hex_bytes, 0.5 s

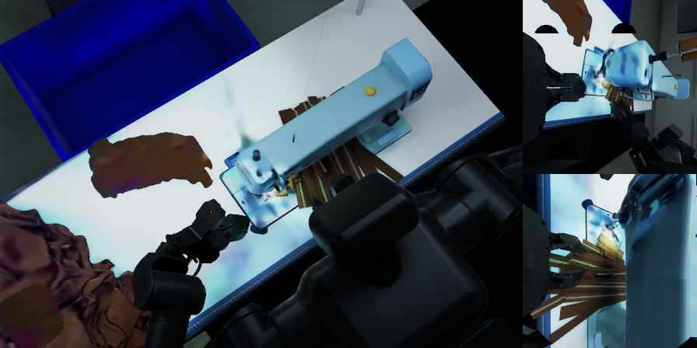R 159 1510 460, -34 78 52, 84 0 55, 45. L -43 1451 381, 52 72 46, 68 -1 -74, 0. Camera 1531, 0 95 33, 100 0 0

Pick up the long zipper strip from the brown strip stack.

80E7FF8137EC81F808942A4ACA09495DF6A5A8DFFF
